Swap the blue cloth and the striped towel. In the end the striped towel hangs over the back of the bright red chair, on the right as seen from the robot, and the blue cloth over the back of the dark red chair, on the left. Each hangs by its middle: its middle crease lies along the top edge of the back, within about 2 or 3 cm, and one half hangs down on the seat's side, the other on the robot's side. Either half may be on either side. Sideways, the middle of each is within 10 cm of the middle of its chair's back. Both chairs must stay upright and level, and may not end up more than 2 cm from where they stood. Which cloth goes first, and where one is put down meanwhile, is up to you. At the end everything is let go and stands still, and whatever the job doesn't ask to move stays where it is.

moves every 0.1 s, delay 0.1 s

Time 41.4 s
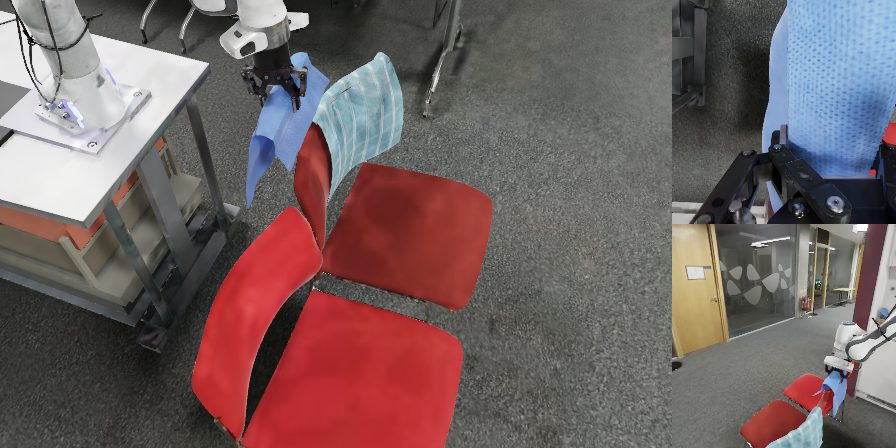C553 R475700476508600496599491486061e376573508

R524522529499496505490
R525527530500496505490
R525537525500497504490
R522543517500499503490
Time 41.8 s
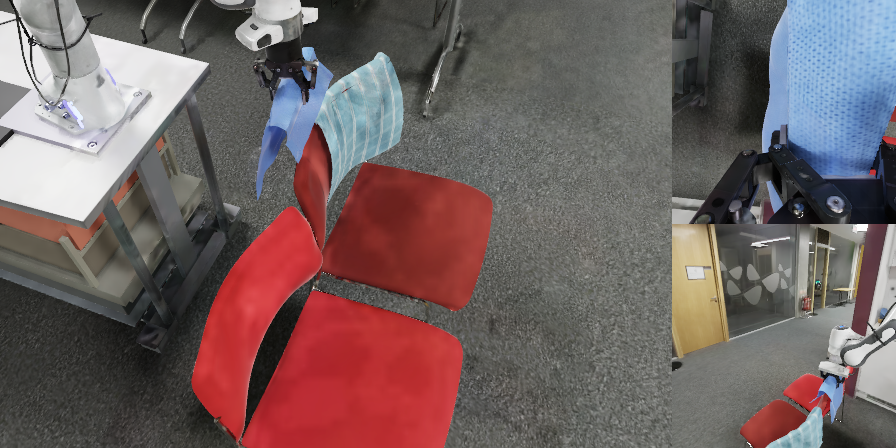C553 R480704485505600495599495490061e381575513

R519545509
R517535502
R517531499
R515527497500498499490
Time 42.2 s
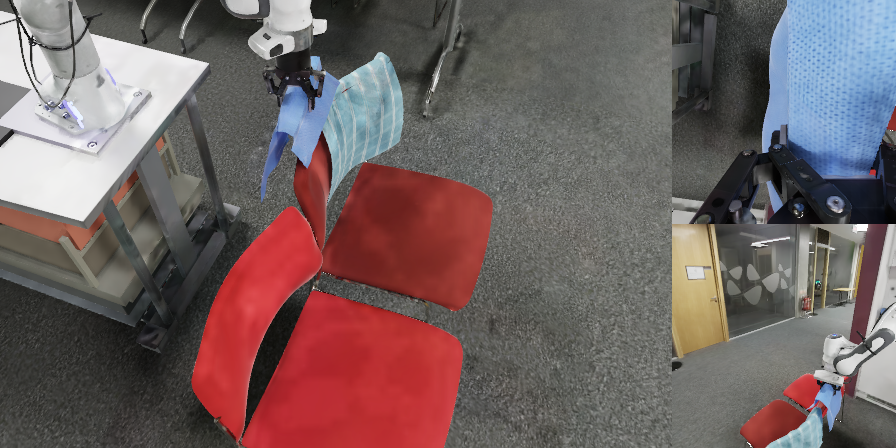C553 R482713489501600494599499490061e390579517

R515526498
R514525498e523514500
R514523499e521513499
R513522498
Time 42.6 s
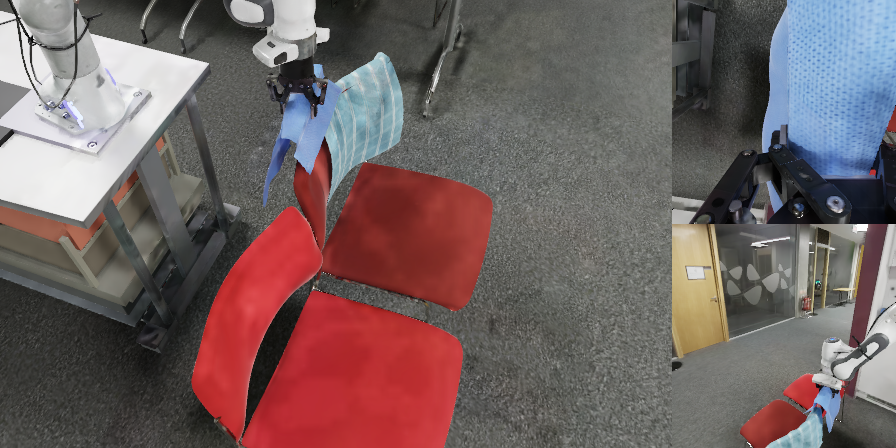C553 R483718489500600494600499490061e394581519

R512520498
R512520499
R511520499
R511517500
